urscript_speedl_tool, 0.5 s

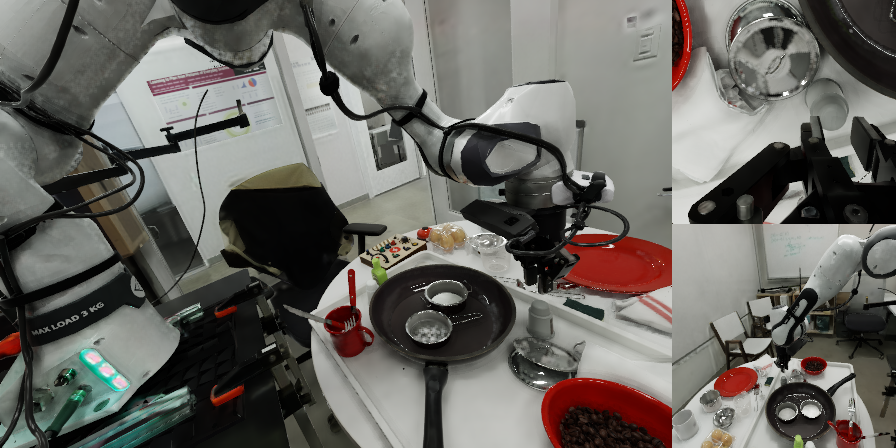R 285 374 429, 0 100 -1, -14 1 99, 28. Camera 506, -10 35 93, 96 26 0

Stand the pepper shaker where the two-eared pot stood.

speedl(in_tool([0.001, 0.001, 0.001, 0.00, 0.00, 0.00]), a=5)
rq_move(175)
